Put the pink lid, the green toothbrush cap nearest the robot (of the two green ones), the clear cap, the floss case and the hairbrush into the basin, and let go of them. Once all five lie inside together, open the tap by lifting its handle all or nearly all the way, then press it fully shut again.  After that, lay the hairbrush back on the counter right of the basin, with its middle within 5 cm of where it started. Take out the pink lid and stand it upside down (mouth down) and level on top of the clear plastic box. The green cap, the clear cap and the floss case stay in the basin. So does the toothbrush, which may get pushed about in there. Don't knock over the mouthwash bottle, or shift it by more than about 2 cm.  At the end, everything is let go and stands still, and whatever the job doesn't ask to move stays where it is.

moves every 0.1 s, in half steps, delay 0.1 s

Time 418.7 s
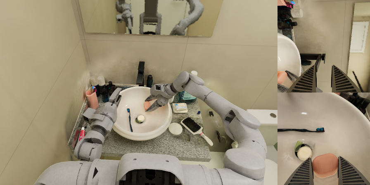C546 R511724433440579515500481598065e596656342 L475667410528512595506401511039e418679253

R522416495491544525490
R528418490488552531490
R535430482486554531490
R537440480486554529490
R553462473489550521490
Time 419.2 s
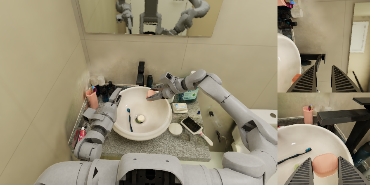C546 R516695436432562540547495588065e608659330 L475667410528512595506401511039e418679253

R568482468491548515490
R592502465492546508490
R606518460492546502490
R598526461492540500490
R582526461494532500490e517518437
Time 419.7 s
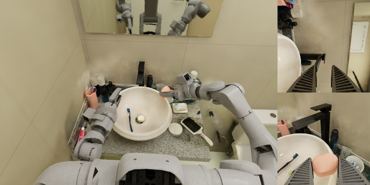C546 R540689433450558564579502561065e612666315 L475667410528512595506401511039e418679253

R548522471496520500490e526498455
R531514486498512498490
R512502493
R502500496e508492496
R498502496e508492498
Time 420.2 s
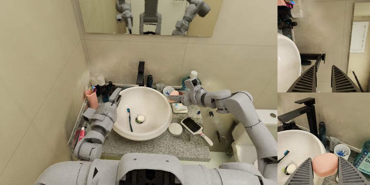C546 R548691430456559568585503552065e615668308 L475667410528512595506401511039e418679253

hold
hold
hold
hold
hold
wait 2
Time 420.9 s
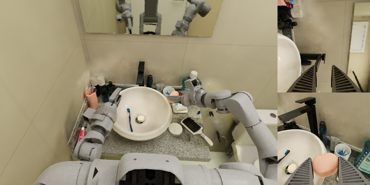C546 R548692430456559568585503553065e616667308 L475667410528512595506401511039e418679253

hold
R512508507498504500490
R525516513498508498490
R554532529494516498490e510488501
R576548542492524498490e510488505
R589560557492532496490
R577572556492534496490
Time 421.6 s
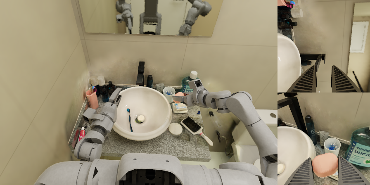C546 R562702438469564571593504537065e614668309 L475667410528512595506401511039e418679253

R541590550490532499490
R519602547490532499490e444536529
R502588538494524500490e453528523
R498564532496518500490
R501540518498510500490
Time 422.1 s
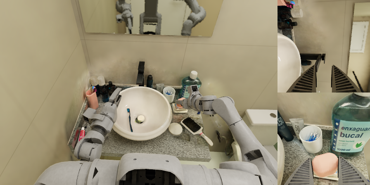C546 R569724447486570570599505516065e605674313 L475667410528512595506401511039e418679253

R497522510
R502510506
R500510500
R500504500
hold
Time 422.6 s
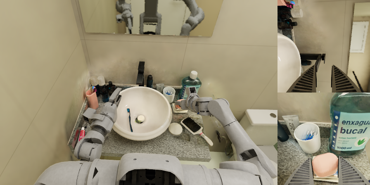C546 R568728449488570571599505512065e602676314 L475667410528512595506401511039e418679253

R500504500500500498516
R500504500500500498516
R502502500500500500514
hold
hold
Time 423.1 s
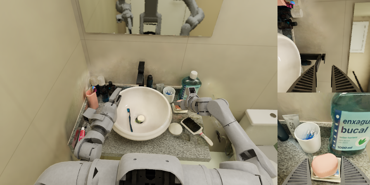C546 R568729449488570571599505513078e602676314 L475667410528512595506401511039e418679253

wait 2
R502498500
R502496498
R501482488
R501470478
R503452452
R504438432e542484466
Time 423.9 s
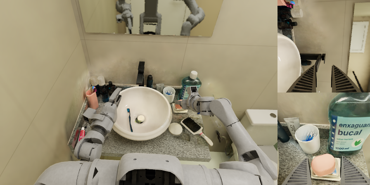C546 R570723446488569571599505512078e604675312 L475667410528512595506401511039e418679253

R505436418e552476457
R515434417
R512456435
R503478452
R499492474e531474482
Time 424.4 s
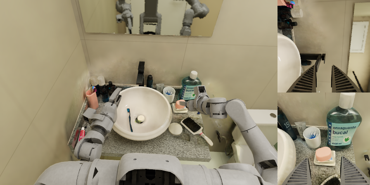C546 R572708430488569571599505512078e613671304 L475667410528512595506401511039e418679253

R497500488e525478489
hold
R494498498
R492500496
R492500496
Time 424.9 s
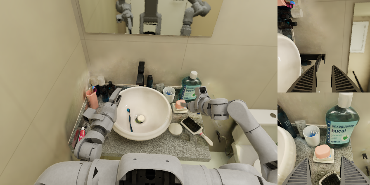C546 R573708428488570571599504512078e616668302 L475667410528512595506401511039e418679253

R494500498
hold
hold
hold
hold
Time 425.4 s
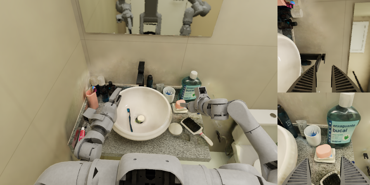C546 R572708428488570571599505512078e616668302 L475667410528512595506401511039e418679253

hold
hold
hold
hold
hold
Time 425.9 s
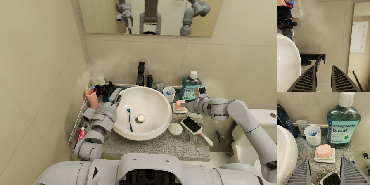C546 R572708428488570571599505512078e616668302 L475667410528512595506401511039e418679253

hold
hold
hold
hold
hold
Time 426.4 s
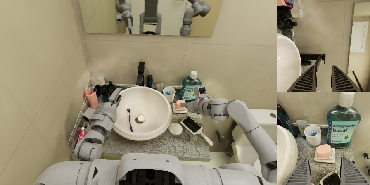C546 R572708428488570571599505512078e616668302 L475667410528512595506401511039e418679253

done
